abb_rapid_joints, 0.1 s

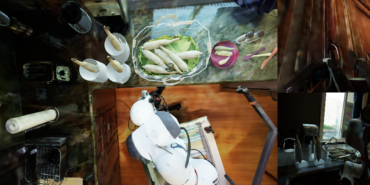R joints 17 58 0 -124 -94 113 63, 430 -84 62, 31 -86 -40, -58 16 -79, 28. Camera 490 51 1066, -4 9 -100, -31 -95 -7
MoveAbsJ [17.0,57.6,0.0,-123.6,-93.6,113.1,62.6], vmax, fine, tool0;
g_MoveTo 27.8;

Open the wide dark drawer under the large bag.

g_MoveTo 25.2;
